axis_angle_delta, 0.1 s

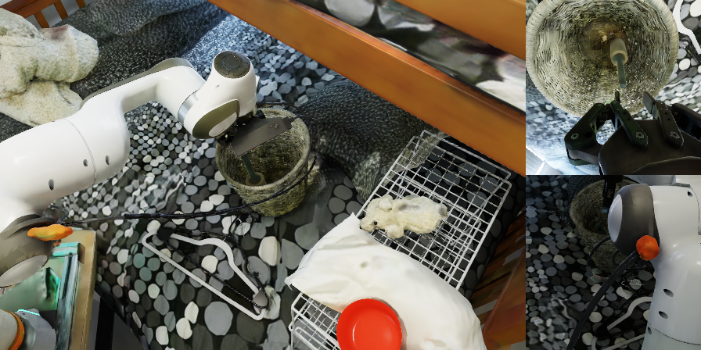R 424 -593 298, 20 -2 -98, -39 91 -10, 45. Camera -184 -588 1129, 51 -5 -86, -10 -99 0

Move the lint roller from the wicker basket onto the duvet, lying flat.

position: 0.4 -0.4 -2.1; rotation: 0.15 0.26 0.96 3.7; gripper: 4.6
